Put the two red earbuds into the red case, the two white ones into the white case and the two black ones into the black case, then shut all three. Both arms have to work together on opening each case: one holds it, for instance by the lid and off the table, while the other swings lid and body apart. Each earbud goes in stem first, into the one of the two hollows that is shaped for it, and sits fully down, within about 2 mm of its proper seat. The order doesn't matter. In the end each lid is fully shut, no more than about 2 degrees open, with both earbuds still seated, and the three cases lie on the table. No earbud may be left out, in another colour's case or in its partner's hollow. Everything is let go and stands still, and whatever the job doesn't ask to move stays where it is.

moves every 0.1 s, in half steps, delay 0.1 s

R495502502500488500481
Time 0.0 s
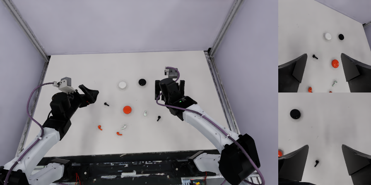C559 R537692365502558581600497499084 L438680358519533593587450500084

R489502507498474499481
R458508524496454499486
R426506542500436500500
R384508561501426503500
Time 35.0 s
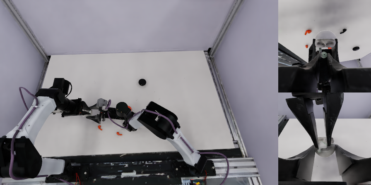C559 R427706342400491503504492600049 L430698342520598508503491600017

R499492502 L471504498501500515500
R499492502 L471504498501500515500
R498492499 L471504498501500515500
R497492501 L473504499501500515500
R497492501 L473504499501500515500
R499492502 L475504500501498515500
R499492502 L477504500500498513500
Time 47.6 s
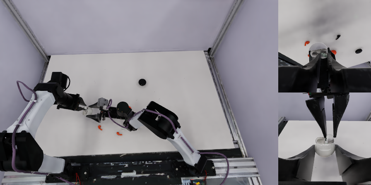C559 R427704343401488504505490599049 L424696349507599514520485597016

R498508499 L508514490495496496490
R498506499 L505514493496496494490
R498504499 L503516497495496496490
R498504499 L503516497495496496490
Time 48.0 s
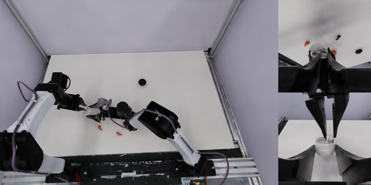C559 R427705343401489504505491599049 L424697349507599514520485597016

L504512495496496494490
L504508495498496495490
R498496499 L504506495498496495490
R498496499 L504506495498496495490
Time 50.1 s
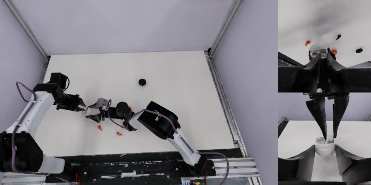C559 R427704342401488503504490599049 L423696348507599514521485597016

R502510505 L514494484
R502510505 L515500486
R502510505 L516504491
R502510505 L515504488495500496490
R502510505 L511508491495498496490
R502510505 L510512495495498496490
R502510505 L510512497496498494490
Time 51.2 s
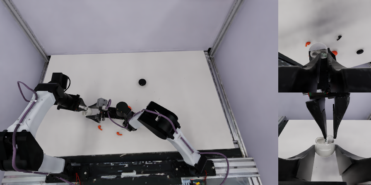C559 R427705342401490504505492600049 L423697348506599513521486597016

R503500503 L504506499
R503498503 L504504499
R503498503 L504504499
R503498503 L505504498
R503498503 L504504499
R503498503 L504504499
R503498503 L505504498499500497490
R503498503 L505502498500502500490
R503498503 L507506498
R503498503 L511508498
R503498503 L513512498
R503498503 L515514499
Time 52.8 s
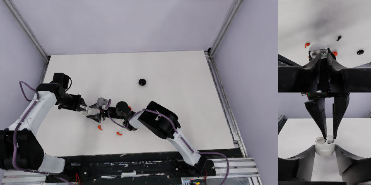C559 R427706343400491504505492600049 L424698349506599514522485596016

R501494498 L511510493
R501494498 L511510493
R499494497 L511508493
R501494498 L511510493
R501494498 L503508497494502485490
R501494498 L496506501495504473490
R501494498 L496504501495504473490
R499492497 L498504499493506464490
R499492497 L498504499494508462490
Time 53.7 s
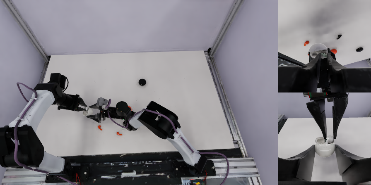C559 R427706343401491505505492600049 L424700349516598511521486597016

L497502497496506469490
L504498495498506480490
L502496494500504494490
L503498492
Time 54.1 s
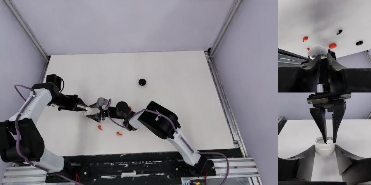C559 R427705343401490505506492599049 L424701350531595508521485597016

L505500493
L506502494
L503504497
L501506498
L501506498
L501506498
L501506498
L501506498
L501506498
L501506498
L501506498
L501506498
L501506498500500500514
L501506498500500500512
L501506498500500500511
L496508494
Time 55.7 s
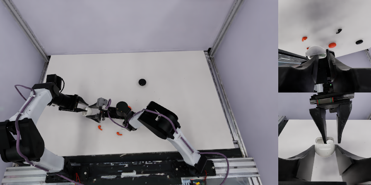C559 R427705342401490503504491600049 L425701350532594509521484596027

R503502503 L496508494
L496506494
R503500503 L491500495
L487496495
L477486494
L468478495
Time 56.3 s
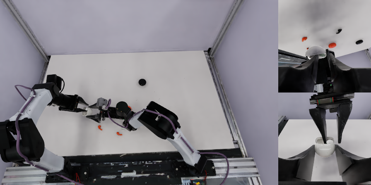C559 R427705342401490503504492600049 L425701350532594509521483596027

L453462496
L442450497
R523500521494502498490 L442462497501512509505
R543498540489502496490 L451478496504526514505
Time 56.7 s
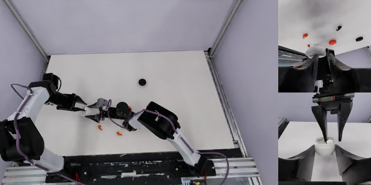C559 R426703342401487503504489599049 L423697350535593508523483596028

R575486564487502495490 L470496490506550519500
R601470582485500495490 L479506486509566524500
R615452591486500497490 L493510485514576528500
R613444582486496497490 L505512480517584529500
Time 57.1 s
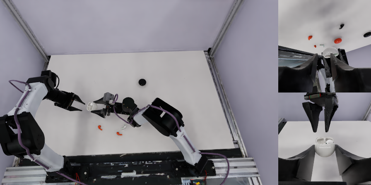C559 R436700351401486505506492599049 L422698350534594504543481588031

R608452567484492497490 L519516477517586529500
R604466559481490493490 L522516478519586530500
R603476557478488490490 L532518481519586530500
R606480560476490490490 L539520484521586531500
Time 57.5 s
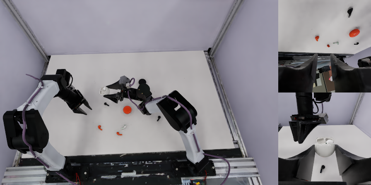C559 R453687365402481507508492599049 L433701346529596497577479560031

R605476564476490490490 L547522487522584529500
R605470568475490491490 L551524492522584527500
R602460571477490494490 L556524496525582526500
R602454571474490495490 L559524501526582524500
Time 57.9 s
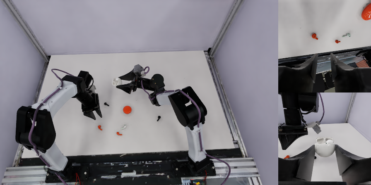C559 R469682376402482506507495600049 L449705338520597490597482518031

R587462560472490495490 L563520509529582521500
R572474548470490496490 L566514517529582519500
R543498530468492493490 L567512521530580517500
R519518513470492494490 L566510523530580517500
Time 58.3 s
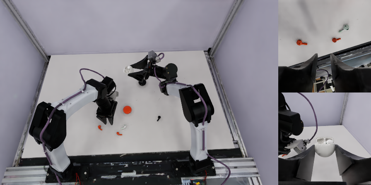C559 R483672386402480506507495600049 L462710331512599489597485479031

R506528508473494493490 L560508523529582514500
R505530510475496493490 L555506523529582514500
R506528513477498494490 L548502527527584514500
R506528515479500495490 L541498529527584514500
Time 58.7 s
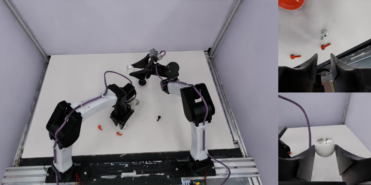C559 R484671385402481503503499600049 L478715326505600492576491435031

R505528517479500495490 L527492531524584515500
R505530517481502493490 L515488531524586515500
R504528512483502494490 L497482533522574516500
R504524508487502495490 L486480535520564515500
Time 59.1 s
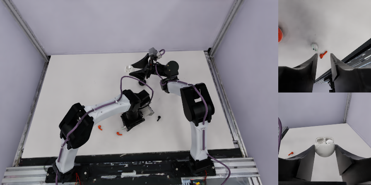C559 R484672386402482503502504600049 L487718323502600497542496409031

R501514504494500498490 L479488537519542513500
R499508502 L478500539518524510500
L479500537516512510500
L478498533514504509500
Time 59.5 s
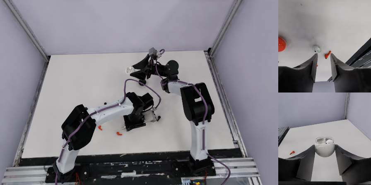C559 R485675387401484505503510599049 L486718322500600499521499402031

R501492498 L479496531514502509500
R501492498 L479494531514500509500
R501492498 L479492531514500509500
R499492497 L479492529514498509500
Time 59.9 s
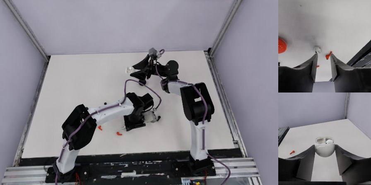C559 R485676387401484504503510599049 L486719323500600499519499402031

R499492497 L480492527512498508500
R501492498 L484492522509498505500
R501492498 L491492514506498502500
R501492498 L495494509
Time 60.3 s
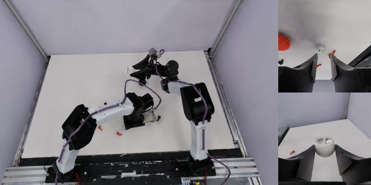C559 R485676387401484504503510600049 L485719324497600503519504402031

R500494500 L495494507
R500494500 L499494504
R500496500 L499494502
L503494499
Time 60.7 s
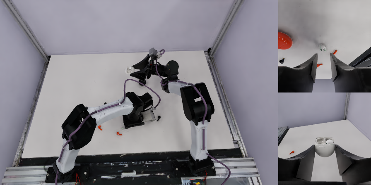C559 R485675387401484504503509600049 L484719325496600504519505402031

L503494499
L503494499
L503494499
L502494501
L502496501
L502496501
L502496501
L502496501
L502496501
L502496501
L502496501
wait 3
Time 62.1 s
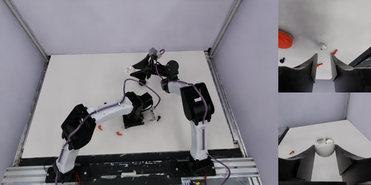C559 R485675387401484504503508600049 L484718326496600504519505402031

hold
L499512504502496501500
L497522508502492501500
L497524509502490501500
L495532507499492502500
L495536502499492504500
L494542500499494504500
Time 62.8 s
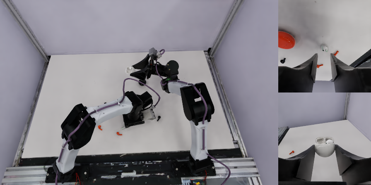C559 R485675387401484504503508600049 L485719327498600506522506403031

L492546497496496505500
L491546495496496505500
L493546495496496505500
L492550497496496505500
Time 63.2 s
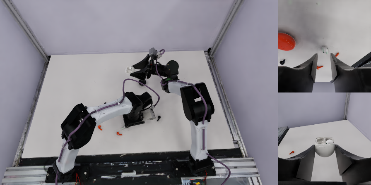C559 R485675387401484504503508600049 L485720327499600506522507403031

L491546497495496507500
L491542497495498507500
L489540494495498507500
L489540494495498509500
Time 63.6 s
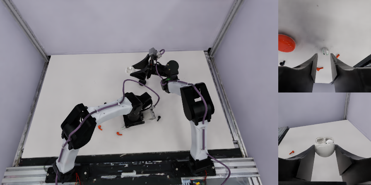C559 R485675387401484504503508600049 L485721328499600507522507403031

L489540494495498509500
L489538494495498509500
L489534494495498507500
L491522495496498505500
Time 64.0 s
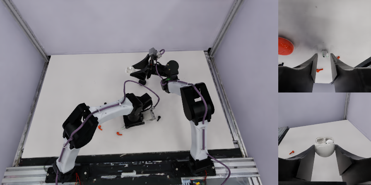C559 R485675387401484504503508600049 L485724327498600506522506403031

L496508499
hold
L504498501
L502498501
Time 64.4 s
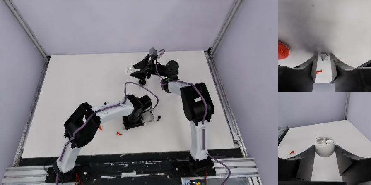C559 R485675387401484504503508600049 L484726327496600504523505403031

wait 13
L502500501
L502504501
L502504501
L502504501
L502504501
hold
hold
hold
hold
hold
hold
hold
L498502499500500500469
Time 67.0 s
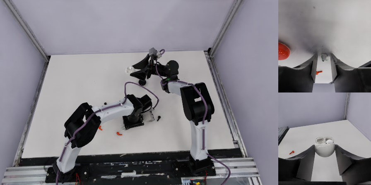C559 R485675387401484504503508600049 L484727327496600505523505403031

L498502499500500500469
L500502500500500500480
L500502500500500500487
L498502499500500500487
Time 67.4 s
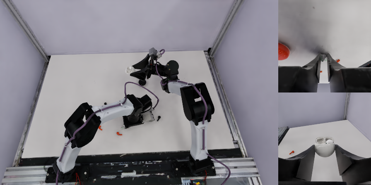C559 R485675387401484504503508600049 L484727327496600504523505403015

L500502500500500500487
L500486500
L500470500
L500440500
L500412500
L486406497506492489490
L467410491509484480490
L440392496516470465490
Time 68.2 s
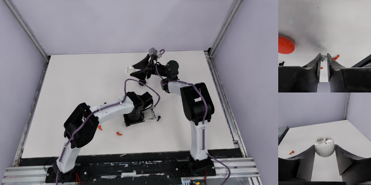C559 R485675387401484504503508600049 L484721327498600505524506403015

L430374514523460451490
L443360542527454440490
L455358556528456438490
R494498498501514503490 L469364565525462441490
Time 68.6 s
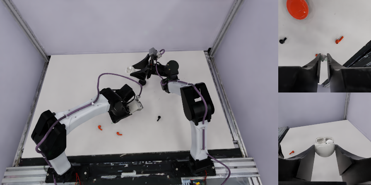C559 R485675387401484504503508600049 L471703330514597518544510411015

R491494497505526504490 L473376565521466446490
R477480492510552508490 L476378568518470449490
R465472490511570510490 L484364577521472446490
R452464492513584511490 L493348587526472443490
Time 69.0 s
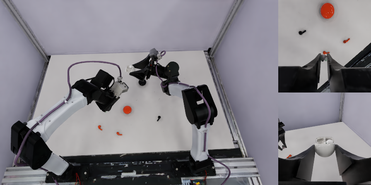C559 R484671386403481515514506599049 L463688342528591531563507423015

R451456502515592512490 L495342587528472444490
R465464515515600512490 L501340589530472445490
R479478524511606510490 L505342591530472445490
R502504532507598509490 L511348597530472443490
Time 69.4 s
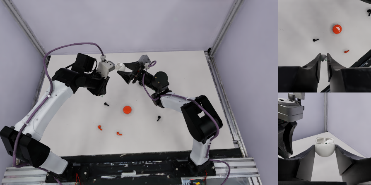C559 R472658381415470544547498588049 L459670356539579547577500436015

R520520534504588506490 L515358603529470440490
R535528533501564503490 L526370608529466436490
R536530530502544501490 L533372611532462433490
R527534520501524498490 L553382603537460430490
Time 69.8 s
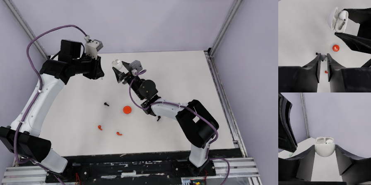C559 R472655384436466569574498567049 L458654371545563563586487451015

R513536511499514497490 L568388596542458428490
R505536504499506497490 L569412575541460436490
R501536503 L566438553537464443490
R498536499 L551448524532476458490
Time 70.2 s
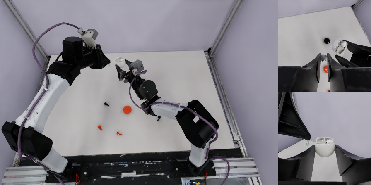C559 R475655386442465574579498561049 L465649384544544578589468468015

R496534501 L533444507529484470490
R494522498 L516434497529490478490
R493506495 L517428489529494483490
R493500495 L517422487529498485490
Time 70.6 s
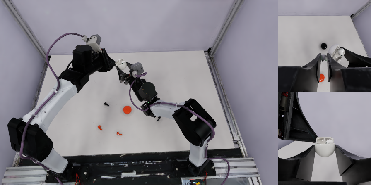C559 R476659387444466575581498559049 L468655386540538583589461476015

R493500495 L517424489525502488490
R493502495 L517428489523504489490
R493504495 L517430489521504488490
R493504495 L515430488521504488490
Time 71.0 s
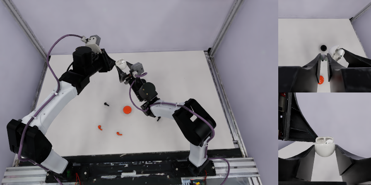C559 R476659387444466575581498559049 L469654386539535585589461476015

R493504495 L515432488520504490490
R493504495 L515436488518504489490
R494504498 L513446492516504491490
R494504498 L512466496511504493490
